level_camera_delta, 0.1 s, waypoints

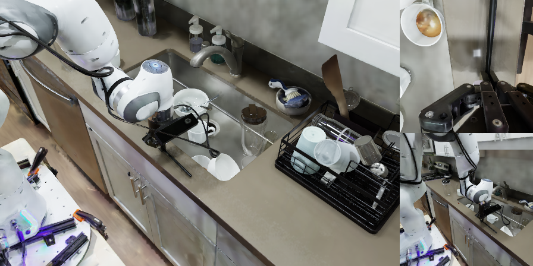R -139 869 785, -5 100 7, -77 0 -64, 6. Camera 887, -1 72 70, 100 1 0

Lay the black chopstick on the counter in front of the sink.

R500500500499500500518
